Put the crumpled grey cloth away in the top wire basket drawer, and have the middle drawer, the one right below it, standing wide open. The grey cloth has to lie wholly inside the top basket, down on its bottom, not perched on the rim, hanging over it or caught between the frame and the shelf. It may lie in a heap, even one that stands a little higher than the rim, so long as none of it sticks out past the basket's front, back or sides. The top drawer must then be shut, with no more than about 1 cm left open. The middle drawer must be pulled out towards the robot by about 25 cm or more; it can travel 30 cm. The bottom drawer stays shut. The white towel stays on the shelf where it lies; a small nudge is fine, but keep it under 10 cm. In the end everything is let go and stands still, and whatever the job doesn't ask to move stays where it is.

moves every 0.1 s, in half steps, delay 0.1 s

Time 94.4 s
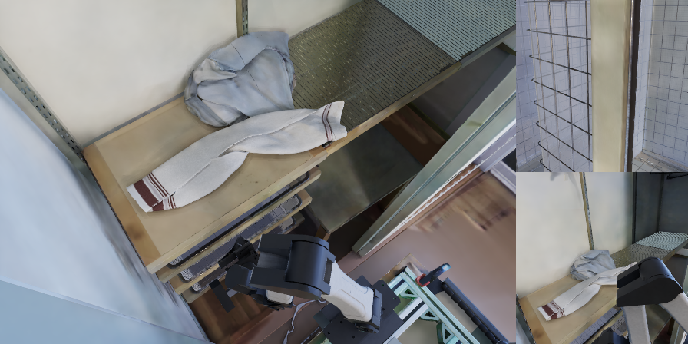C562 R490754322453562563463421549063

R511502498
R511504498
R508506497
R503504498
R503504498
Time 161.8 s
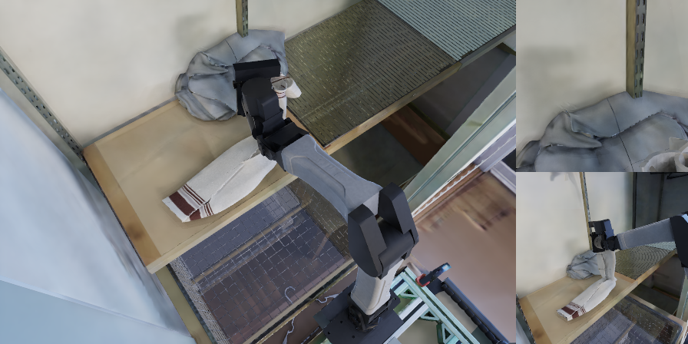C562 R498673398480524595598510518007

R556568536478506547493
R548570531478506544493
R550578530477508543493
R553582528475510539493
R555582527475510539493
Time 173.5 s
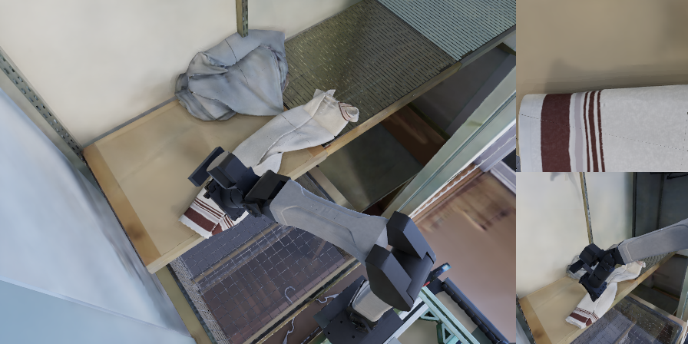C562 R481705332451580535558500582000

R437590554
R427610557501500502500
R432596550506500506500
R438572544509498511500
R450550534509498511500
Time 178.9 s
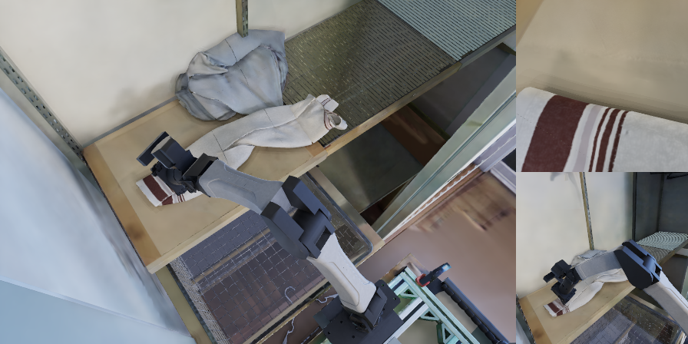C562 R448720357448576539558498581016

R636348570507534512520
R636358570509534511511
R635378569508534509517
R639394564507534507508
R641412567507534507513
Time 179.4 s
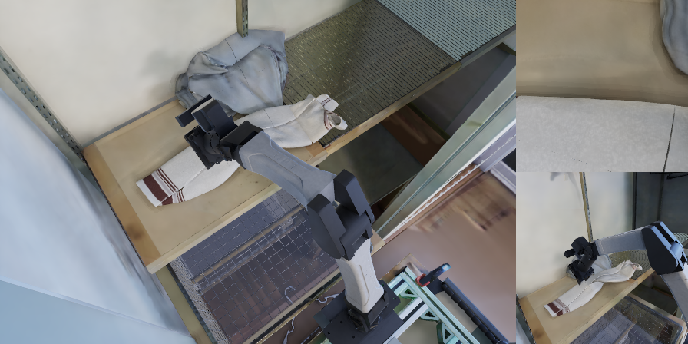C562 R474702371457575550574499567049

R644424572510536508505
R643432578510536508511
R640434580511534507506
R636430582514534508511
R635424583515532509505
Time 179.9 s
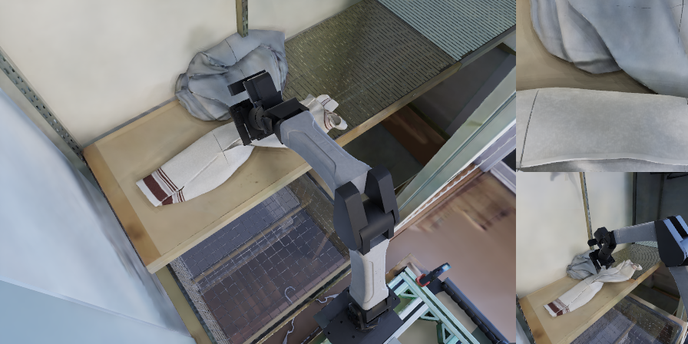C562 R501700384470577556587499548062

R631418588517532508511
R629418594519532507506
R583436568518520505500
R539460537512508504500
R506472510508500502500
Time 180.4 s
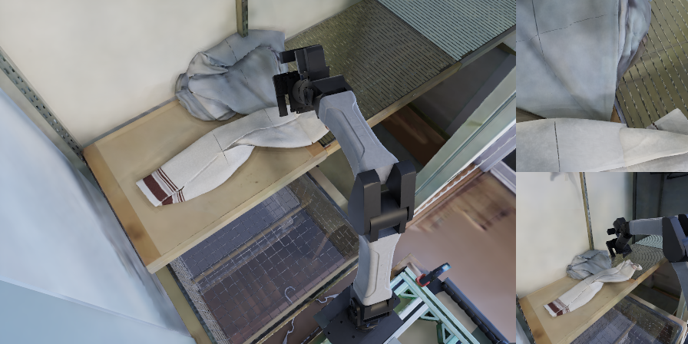C562 R528694400483574565596499527074

R490468506509496504500
R491464508511498503500
R493462511512498504500
R495462510512498504500
R495464510512498504500
R496466509511500503500
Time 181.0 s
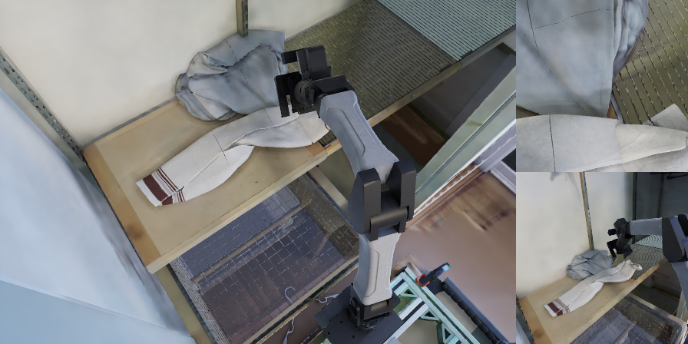C562 R527694399482575564596499528074

R496468509511500503500
R498470508508500502500
R499476503507500503500
R500482500
R501492497
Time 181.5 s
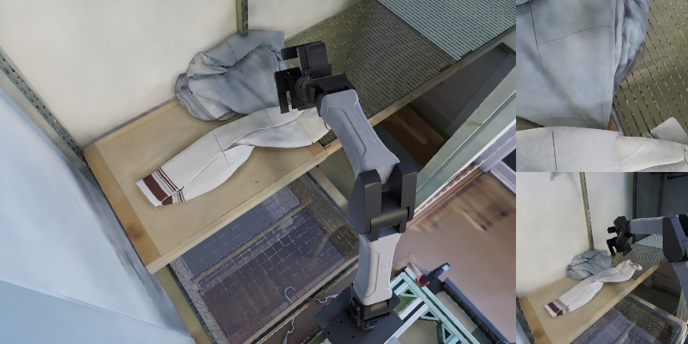C562 R526691401481572567596499528074

hold
R501510497
R502512496
R502512496
R502512496
R502512496
R503512498
R503512498
R502512496
R501512497
R501510497
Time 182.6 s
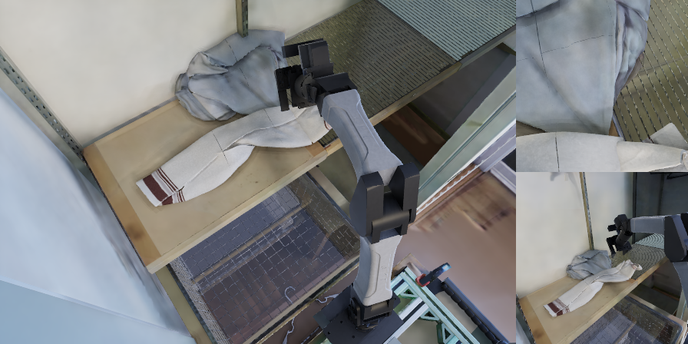C562 R526689401481571568596499528074

R502508499
R502508499
R490540504492498495470
R480572510487496494470
R474608519482496495461
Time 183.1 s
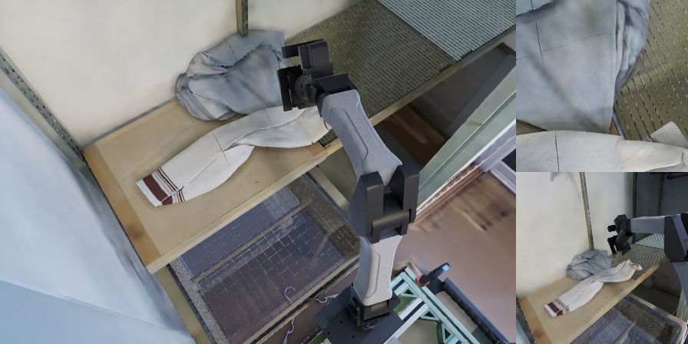C562 R526690401481571568596499528050

R468630525482498495483
R469624526487498494478
R473608529492500495494
R478590525496500498483
R484582524
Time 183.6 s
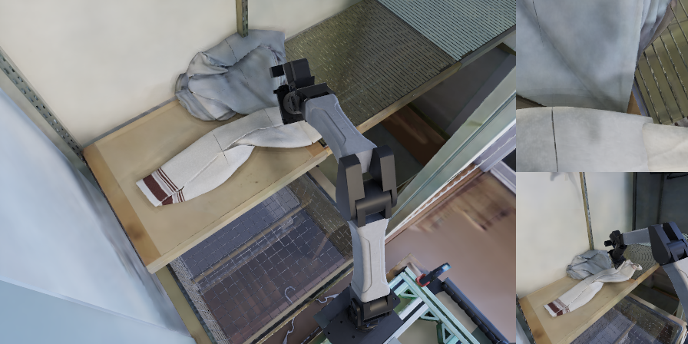C562 R521715402482581556595499531000

R491572520
R492566517
R492556517
R493550516
R495546510
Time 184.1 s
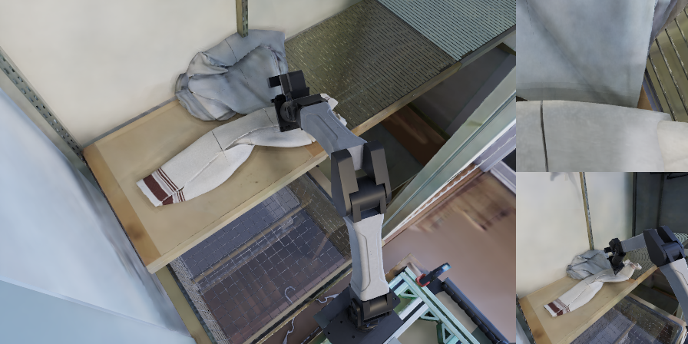C562 R520723404481580558595499531000

R496544505
R497542502
R498542501
R498542501496502498500
R498540501496502498500
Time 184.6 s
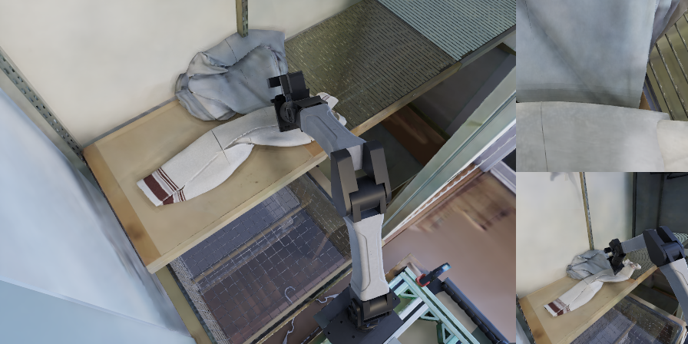C562 R520724405481579559595500531000

R498538501495502496500
R498536501495502496500
R500536500
R500534500
R499534498
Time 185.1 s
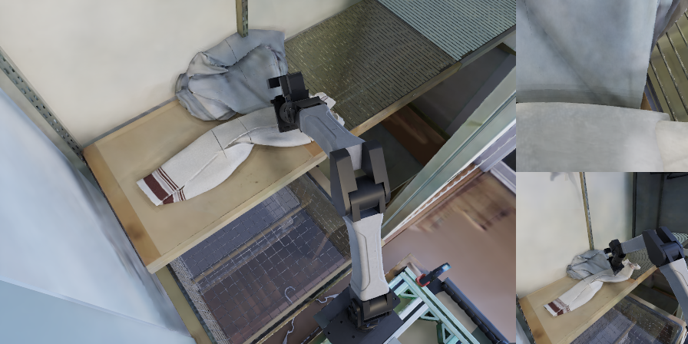C562 R520725405481579559595499531000

R499534498
R503534493
R507534489
R514534477
R523532465493502497500
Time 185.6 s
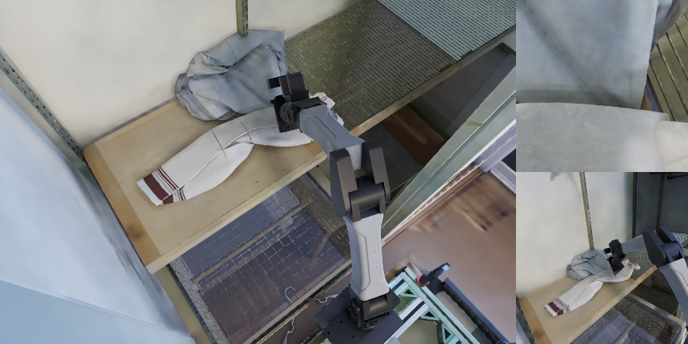C562 R520725405481578559595499531000

R531532452492502498500
R537534439488502496500
R540534432484500493500
R545536432480502491500
R543534440479502492500
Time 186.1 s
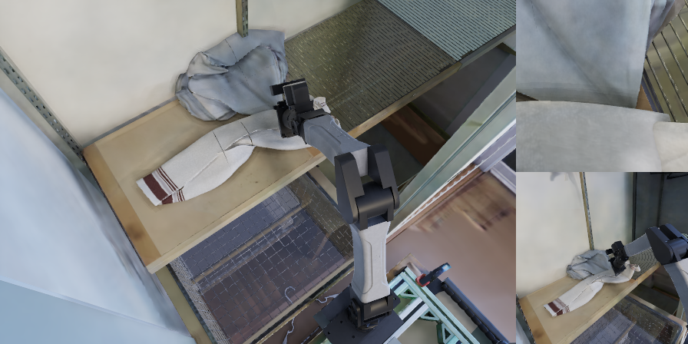C562 R521724401480574564595499531000

R539534445479502492500
R536536452479500492500
R532534454479500492500
R530502458480500491500
R530468458483502492500
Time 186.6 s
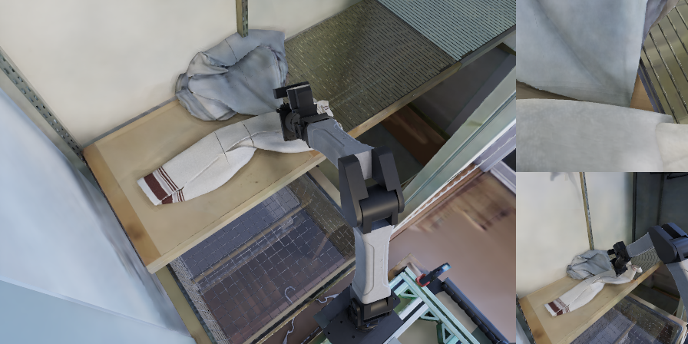C562 R523724399479574564595500531000

R527424464489502493526
R521382480498502497526
R517346520512504500540
R516326551522506505533
R516346556524506504539
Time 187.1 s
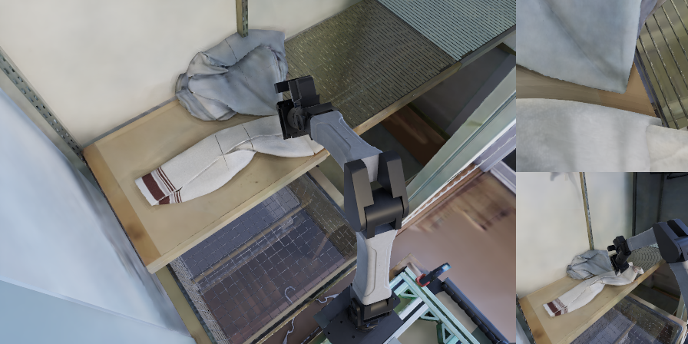C562 R524711398480576561595500531055

R518382540515506502518
R518436514504504500506
R516470499
R516492495
R516494495
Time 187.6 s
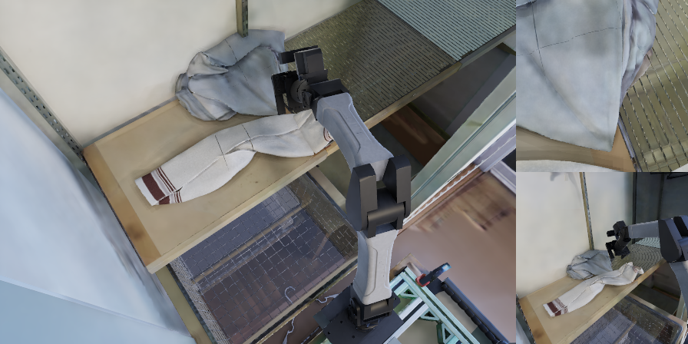C562 R524697404479571567596500529074

R514490500
R512488504
R507486507
R501490506
R499496503
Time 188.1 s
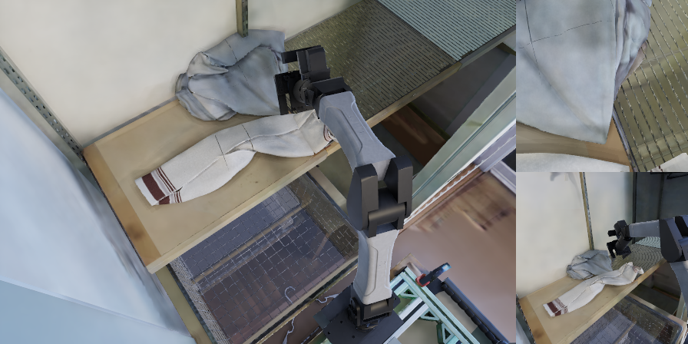C562 R526696403480572567596500528074

hold
hold
R492516529502514511500
R483530556502528522500
R474540580504538533500
R472546591506546539500
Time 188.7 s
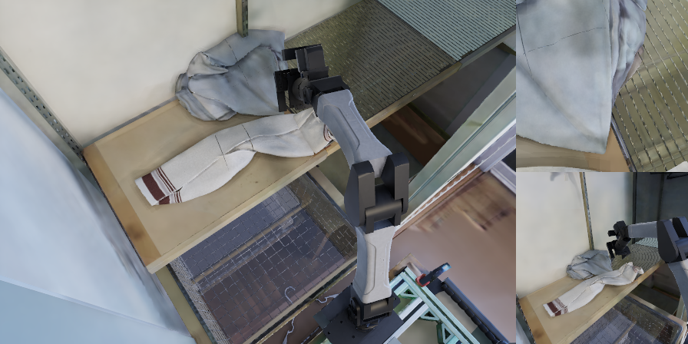C562 R525700409482571568598505520074

R471538594508548542500
R472526595509550544500
R479538584507542538500
R486558568503534531500
R493570549499522522500
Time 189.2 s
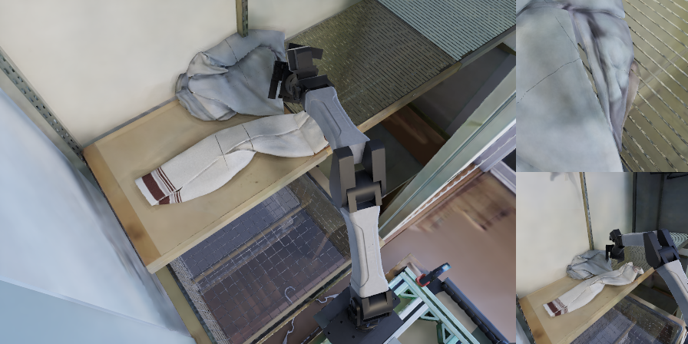C562 R520712424486568572597525495074

R495574541499514513500
R495558536501508509500
R493538538504506507500
R493538530501504506500
R495536527
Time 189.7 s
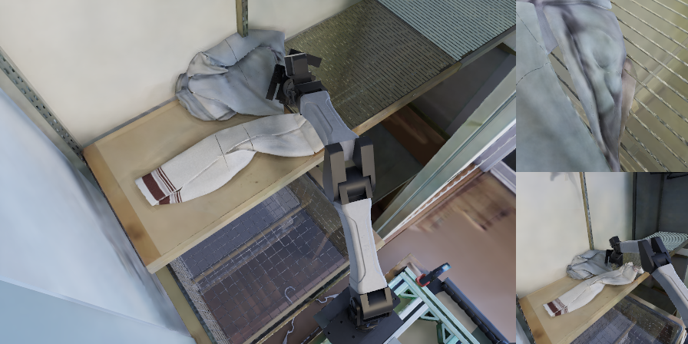C562 R519722430487568573596528491073

R498534515
R500534504495504503500
R502536499492502503463
R501536502492502503463
R503528501494502501460
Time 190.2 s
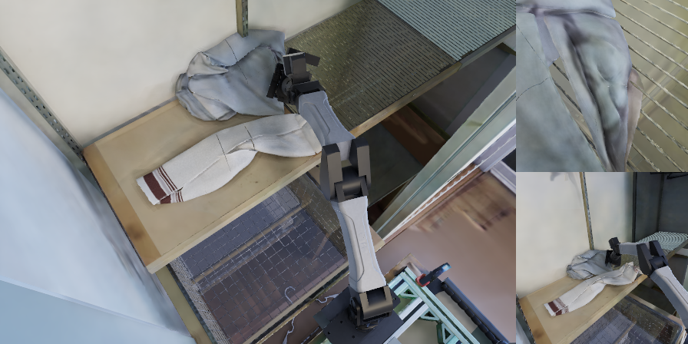C562 R518723434487565574595530491038

R504530495491502501462
R491528496495500503481
R486526497496498505490
R486522497498498504490
R486522497498498504490
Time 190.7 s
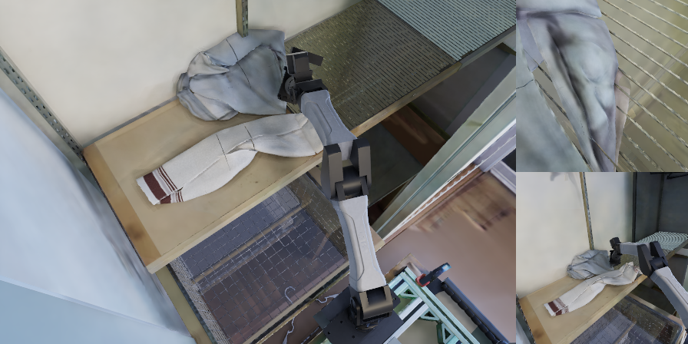C562 R521724434489567573595528488010

R488522496
R488522496
R489522497
R489518497
R490516495
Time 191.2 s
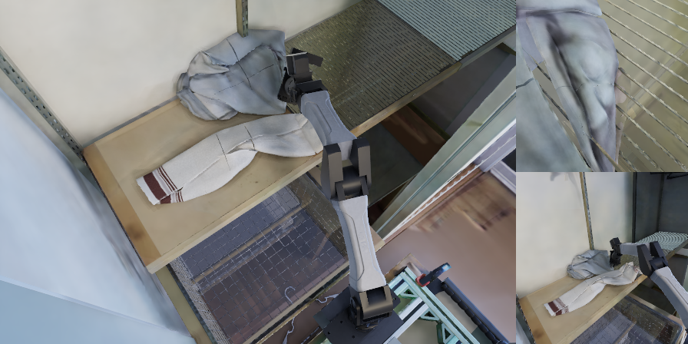C562 R521725434489567573595529488010

R490514495
R490514495
R490512495
R490512495
R490500495498496497490
R490488495499492494490
R491460496505484485490
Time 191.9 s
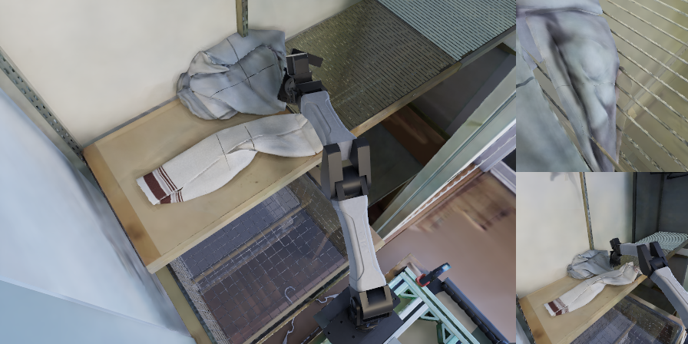C562 R521725434489567573595528488010

R491432496514476477490
R485384488525468472490
R478336481533464470491
R472290475540458470491
R471250480549456472492
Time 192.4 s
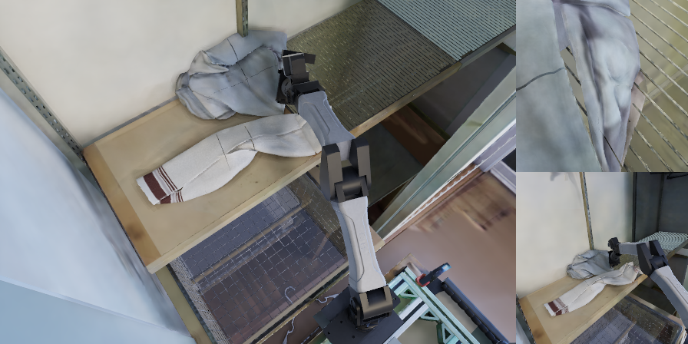C562 R518720431486566574599515505008

R478234481555458475492
R482234476556464479492
R485242472556472488492
R481238474557480497492
R476232473563484506492
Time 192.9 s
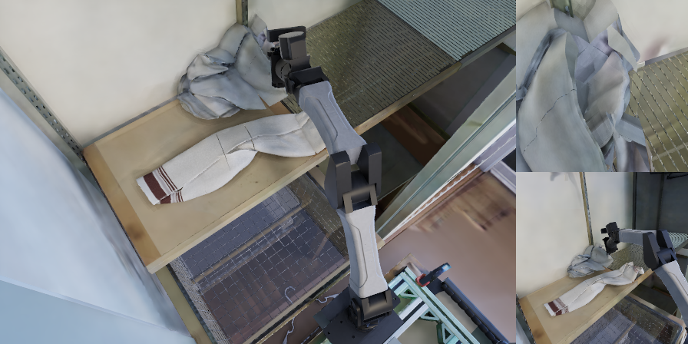C562 R514693428478554581597503525008

R474220474566488511492
R479210466568492514492
R489204460569494516492
R498198447569498516492
R501192433566500515492
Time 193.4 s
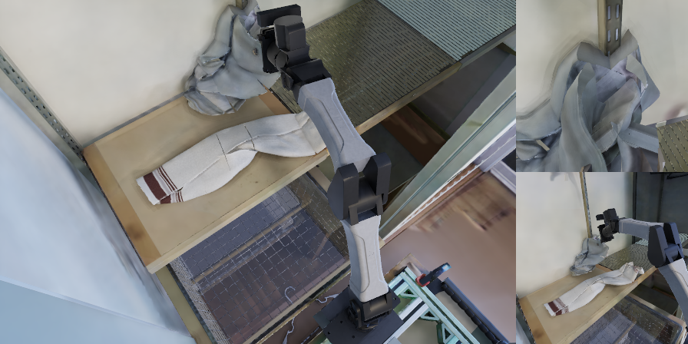C562 R505666423468536588594501534008

R504190412564502516492
R508196396563502517492
R522226366553506514492
R533252345545506512492
R544302326532508506492
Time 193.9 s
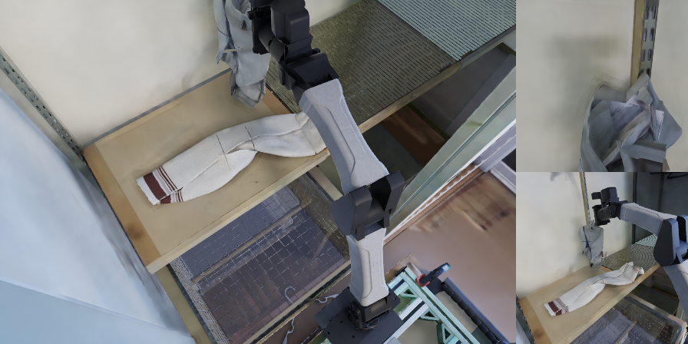C562 R498634409463515592593500538008

R551344317523510502492
R557386316514512500492
R557412320509514499492
R561426322506514499492
R565428325507516500492
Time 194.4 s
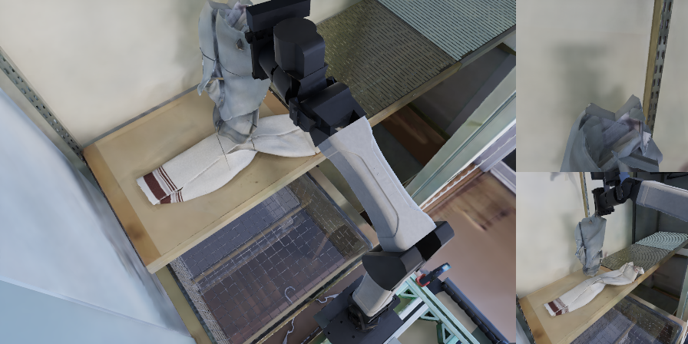C562 R498624379462516591592498539008

R571440328507518503492
R578450331505520504492
R582476340497522502492
R582498352490524499492
R581532366481526496492
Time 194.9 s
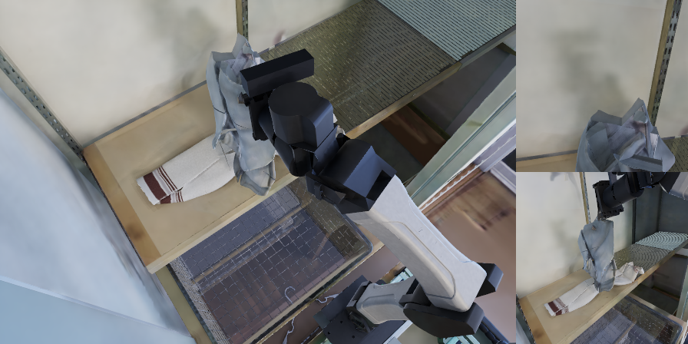C562 R499624343463524590592496539008

R582558378474526493492
R584576389471526492492
R584582393471526492492
R584572405475526494492
R584558419480526498492
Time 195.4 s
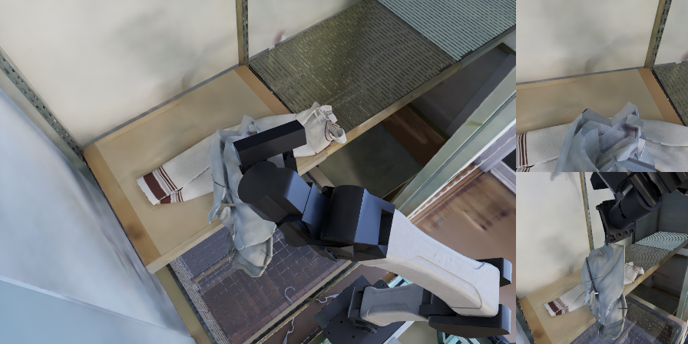C562 R502645318470548582593495537008

R580532447489526502492
R574512468495522503492
R565488490504518507492
R556474503508516509492
R549466510511512510492
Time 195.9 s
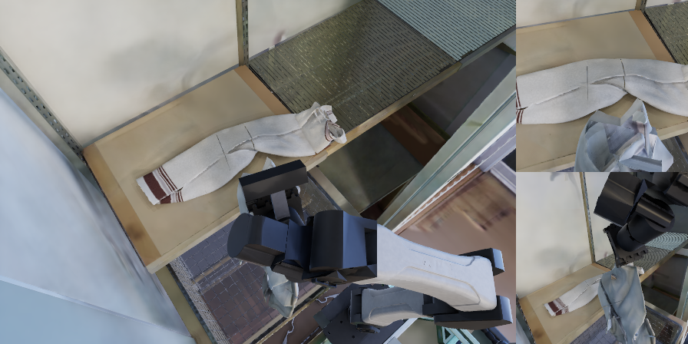C562 R506654309478558579595494531008

R544462510513510509492
R542460511513506509492
R542460511511506507492
R539464509511504507492
R529474508509504504492
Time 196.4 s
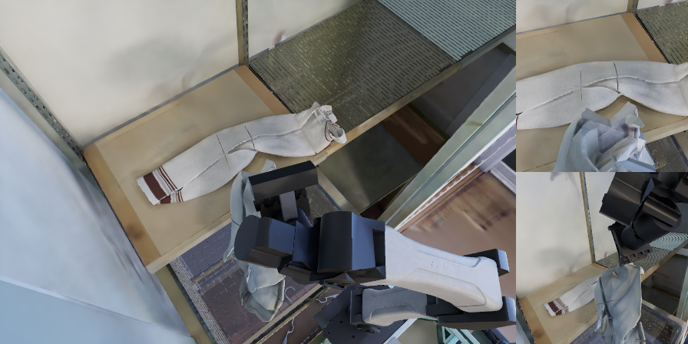C562 R510652310478555581596497528008

R513484506506502501492
R502494503
R497498502
R494498501
R493500500
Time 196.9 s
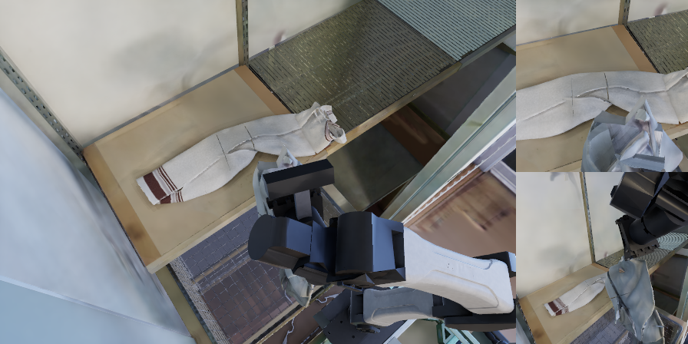C562 R513649310479552583596496527008

R492500498
R493502500
R494502499
R496502498
hold
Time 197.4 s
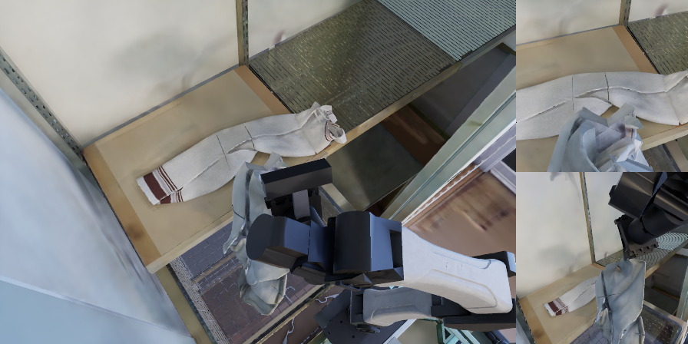C562 R512649310479552583596496527008

hold
hold
hold
hold
hold
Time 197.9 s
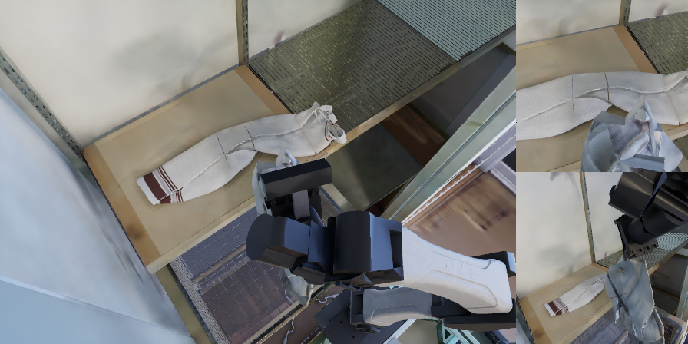C562 R512649310479552583596496527008

hold
hold
hold
hold
hold
